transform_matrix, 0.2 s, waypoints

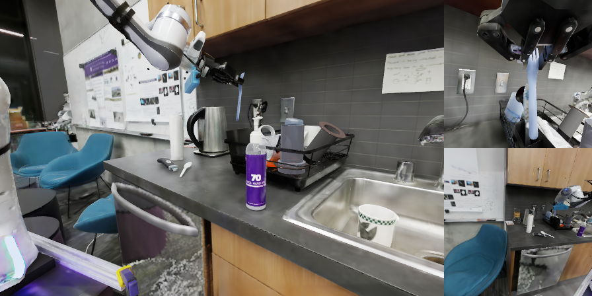R 598 -318 321, 57 -71 -42, -73 -67 15, 27. Camera -172 -570 240, 90 38 -19, 38 -92 -3
matrix: 0.391 -0.725 0.567 0.598 -0.221 -0.672 -0.707 -0.318 0.893 0.152 -0.423 0.321; gripper: 0.027

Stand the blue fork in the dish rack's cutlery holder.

matrix: 0.392 -0.724 0.567 0.607 -0.220 -0.673 -0.706 -0.328 0.893 0.152 -0.423 0.318; gripper: 0.000
